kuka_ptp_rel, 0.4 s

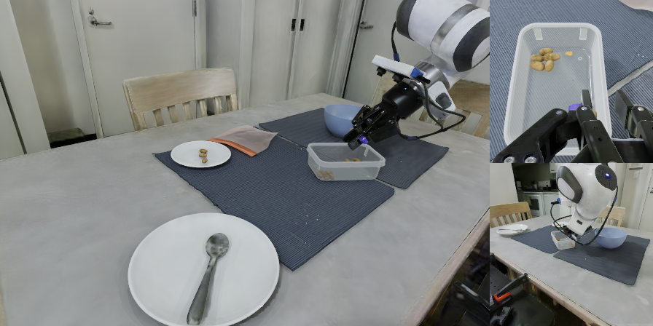R joints -30 27 3 -131 72 135 31, 506 -107 59, 38 59 -71, 84 -55 -1, 30. Camera 194 504 324, 66 -59 -47, -65 -76 5

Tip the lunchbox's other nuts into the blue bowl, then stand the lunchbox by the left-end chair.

PTP_REL {A1 0.16, A2 0.17, A3 -0.18, A4 0.09, A5 0.11, A6 -0.07, A7 -0.13}
